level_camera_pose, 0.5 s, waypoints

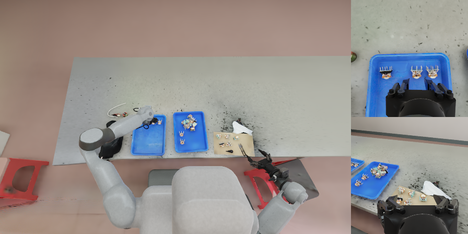R 483 1100 240, -31 57 76, 93 1 37, 89. L -172 1258 509, 0 97 26, 100 1 -3, 39. Camera 1336, 0 92 40, 100 0 0
R621775310469557576593501537089 L457814377500597526600501497039

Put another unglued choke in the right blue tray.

L457829381501597526600500497040
